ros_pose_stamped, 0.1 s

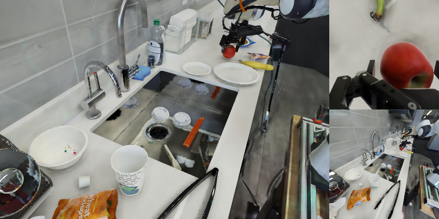R 490 -644 206, 8 -6 -99, 67 74 1, 89. Camera 272 604 695, 35 -71 -61, -88 -48 6
pose: {position: {x: 0.4898, y: -0.6436, z: 0.2061}, orientation: {x: 0.360, y: 0.932, z: -0.015, w: 0.049}}
gripper: {position: 0.0885}

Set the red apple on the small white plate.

pose: {position: {x: 0.4929, y: -0.6475, z: 0.2058}, orientation: {x: 0.359, y: 0.931, z: -0.021, w: 0.059}}
gripper: {position: 0.0886}
